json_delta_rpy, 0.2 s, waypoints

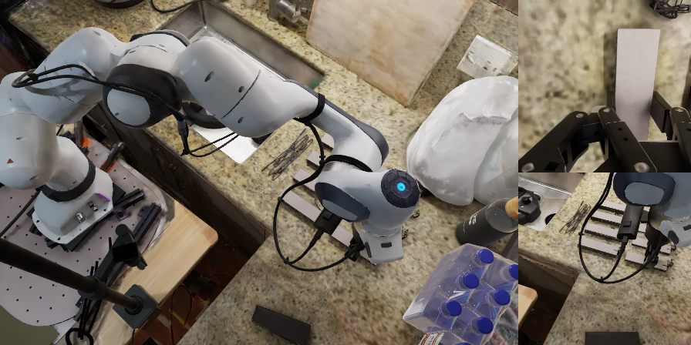R 672 278 170, 1 -3 -100, 0 100 -3, 34. Camera 627 -63 1157, -24 33 -91, 81 59 0

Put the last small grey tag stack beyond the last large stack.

{"arm": {"position": {"x": 3.5, "y": 6.5, "z": -6.9}, "rotation": {"roll": 1.8, "pitch": 1.0, "yaw": 0.0}, "grip": 0.00}}
